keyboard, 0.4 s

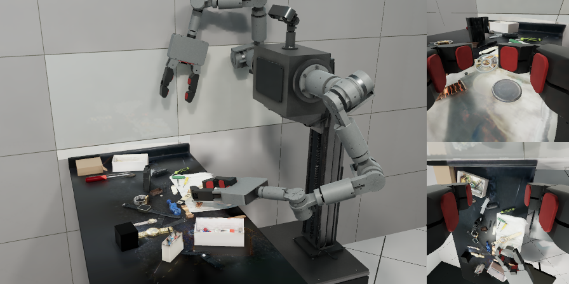R -178 551 2144, -25 96 -12, 90 28 35, 106. L -58 829 1732, -79 19 58, 60 4 80, 10. Camera 870, 0 34 94, 100 0 0

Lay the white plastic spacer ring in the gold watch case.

L> a22 f2 w23 k4 q1 l6 x9
